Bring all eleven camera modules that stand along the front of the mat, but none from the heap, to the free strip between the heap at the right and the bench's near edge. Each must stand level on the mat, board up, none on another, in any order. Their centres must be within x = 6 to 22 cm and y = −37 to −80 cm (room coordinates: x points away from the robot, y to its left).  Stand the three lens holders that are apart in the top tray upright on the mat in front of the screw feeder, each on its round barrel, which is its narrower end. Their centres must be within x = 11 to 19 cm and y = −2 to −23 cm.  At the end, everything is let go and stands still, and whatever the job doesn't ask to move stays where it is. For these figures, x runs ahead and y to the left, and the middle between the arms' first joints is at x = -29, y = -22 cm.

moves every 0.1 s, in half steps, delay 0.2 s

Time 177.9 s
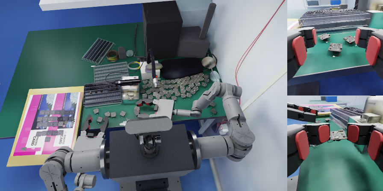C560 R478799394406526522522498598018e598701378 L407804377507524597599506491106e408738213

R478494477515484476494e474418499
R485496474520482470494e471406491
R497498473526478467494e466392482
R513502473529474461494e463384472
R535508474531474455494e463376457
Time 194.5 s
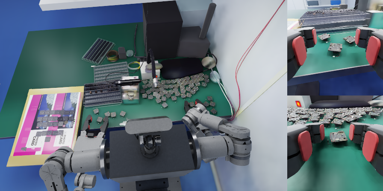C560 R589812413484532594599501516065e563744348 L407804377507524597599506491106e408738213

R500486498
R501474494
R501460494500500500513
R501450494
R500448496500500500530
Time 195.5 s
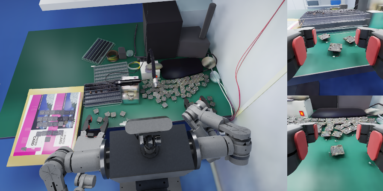C560 R590798411485532593599501516106e563739352 L407804377507524597599506491106e408738213

hold
R509498505502504502500e504498504
R542490521503516506500e510488517
R582480542504532515500e516468536
R618470556509548525500e526450553
R644462559514560536500e535432563
R657458553519568546500e544414568
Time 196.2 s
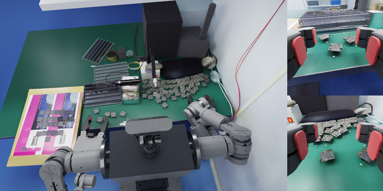C560 R606795418502528596599513494106e567731359 L407804377507524597599506491106e408738213

R656456544525574559500e552394569
R643464533532578572500e559376561
R614474525537578583500e565362550
R571484528542572591500e571356532
R525486541545566596500e575352515
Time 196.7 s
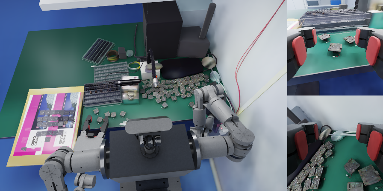C560 R643786429552524582551569448106e580704373 L407804377507524597599506491106e408738213

R480484554547558600500e577354497
R441472570549550598500e575364481
R412454582546540592500e568382470
R408438584541530581500e563398463
R410432578534522568500e553420462
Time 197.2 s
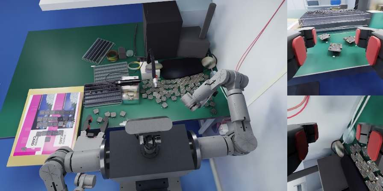C560 R635780445558546567452586483106e598670374 L407804377507524597599506491106e408738213

R427438560524514551500e540442468
R456458535515508530500e522466480
R484482512507504511500e507488493
hold
hold
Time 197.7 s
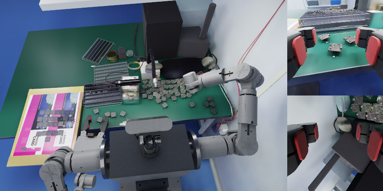C560 R620767458546553571421561506106e608655367 L407804377507524597599506491106e408738213

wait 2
R483520490495498507500e504498498
R436568462487498525500e514498498
R374616421476498548500e524502499
R311636379468500567500e535498496
R258620347462502580500e539498494
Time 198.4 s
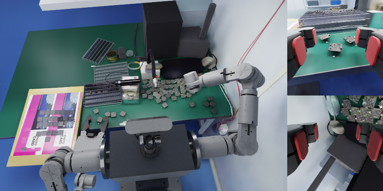C560 R606780450535567566411546500106e611655367 L407804377507524597599506491106e408738213

R229578325460502586500e545498491
R231524325460504582500e543498491
R261480343463504572500e537500492
R313456375471504557500e529500493
R388460428482504534500e517500496
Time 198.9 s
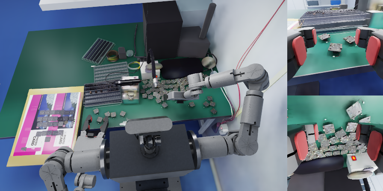C560 R539796407474590536404473498106e620655365 L407804377507524597599506491106e408738213

R459484473495500511500e504502498
R495498495
hold
hold
hold
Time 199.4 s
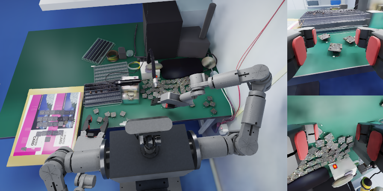C560 R525791398462587530409459502106e623655365 L407804377507524597599506491106e408738213

R493504495496502502500e502506504
R474512479491504507500e499516510
R447522455482504516500e494526517
R420528440473508523500e491540527
R398528426466512528500e486556535
R383524418460516534500e482570536
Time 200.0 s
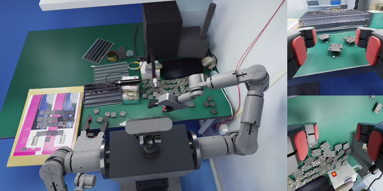C560 R512796387452585518415449514106e621664369 L407804377507524597599506491106e408738213

R371516414455520537500e482582536
R364506420451526541500e480594536
R361496431449530542500e478604530
R365484452447534542500e477610523
R374476475447538542500e482618514
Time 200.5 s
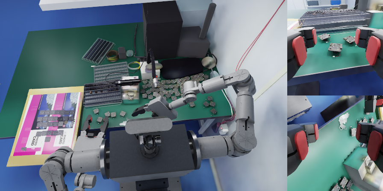C560 R477797368425566499446438557106e617686377 L407804377507524597599506491106e408738213

R390478495447540542500e483622504
R410482528447546540500e489630495
R433492538452546535500e486618486
R452504553454548531500e482610478
R473516561457546527500e483602472
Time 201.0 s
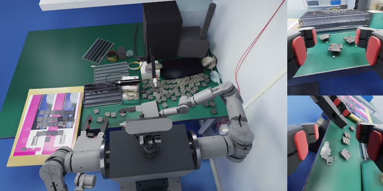C560 R453793371408538507491460591106e612713377 L407804377507524597599506491106e408738213

R493526564463544524500e488592466
R505534557469540521500e488582464
R515538548474534515500e490568467
R520534539479528512500e493552471
R519528526485520508500e495538477
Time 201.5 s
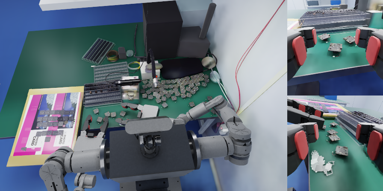C560 R452800386409525533532492594106e609735370 L407804377507524597599506491106e408738213

R512518516492512503500e498522486
R503506506e499508494
hold
hold
hold
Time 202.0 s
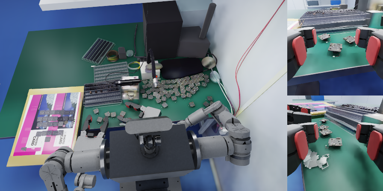C560 R455804391412525541542501591106e608742367 L407804377507524597599506491106e408738213

hold
R496506500
R494512499
R492512497
R494510497
R496508500
R498508500
